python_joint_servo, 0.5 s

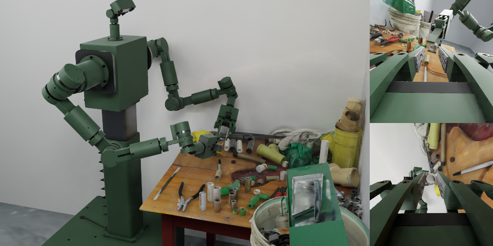R joints 131 -98 69 62 73 -66 -148, 498 19 136, 11 95 -28, -18 -25 -95, 25. L joints -109 -103 88 -91 -59 91 55, 490 86 146, 12 -95 -29, -95 -19 23, 32. Camera 951 -1675 871, -32 88 -34, 94 35 0
right.servo_j([2.291, -1.712, 1.201, 1.090, 1.282, -1.152, -2.580])
right.gripper.move(0.025)
left.servo_j([-1.901, -1.792, 1.538, -1.596, -1.033, 1.596, 0.967])
left.gripper.move(0.032)

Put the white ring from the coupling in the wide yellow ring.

right.servo_j([2.290, -1.712, 1.201, 1.091, 1.281, -1.152, -2.577])
right.gripper.move(0.019)
left.servo_j([-1.888, -1.823, 1.567, -1.581, -0.999, 1.561, 0.972])
left.gripper.move(0.040)
